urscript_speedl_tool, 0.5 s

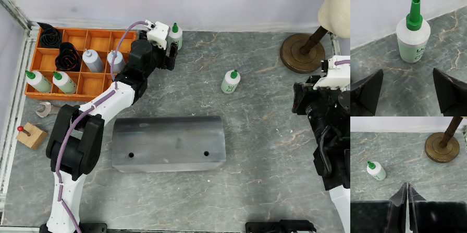R 310 603 265, 0 36 93, 100 -1 0, 0. L -37 802 491, 42 34 84, 90 -2 -44, 77. Camera 866, 0 96 29, 100 0 0

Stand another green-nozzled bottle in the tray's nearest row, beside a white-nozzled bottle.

speedl(in_tool([0.000, 0.000, 0.000, 0.00, 0.00, 0.00]), a=5) # right
rq_move(255) # right
speedl(in_tool([-0.003, 0.000, 0.003, -0.01, 0.00, 0.01]), a=5) # left
rq_move(21) # left
